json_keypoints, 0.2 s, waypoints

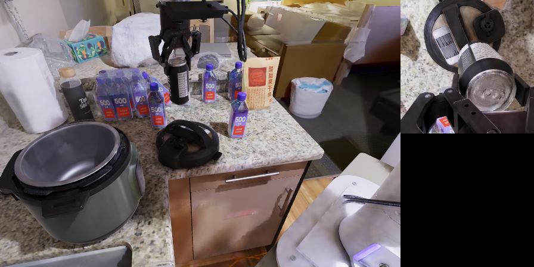R 568 120 286, 0 3 -100, 11 99 3, 65. Camera 68 444 522, 61 -50 -62, -63 -78 0
{"arm": {"points": [567.7, 116.5, 406.3, 563.0, 77.5, 285.3, 572.2, 161.9, 287.5]}}

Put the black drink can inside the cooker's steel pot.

{"arm": {"points": [564.0, 147.9, 427.3, 563.6, 125.1, 307.3, 564.2, 170.6, 307.3]}}
